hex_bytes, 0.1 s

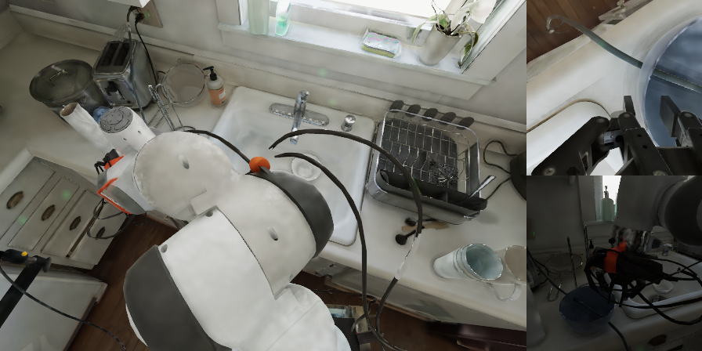R -345 731 381, -11 98 14, -63 -18 76, 31. Camera 815, 0 89 45, 100 0 0

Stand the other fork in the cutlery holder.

7237CB7AA8257F08438C1
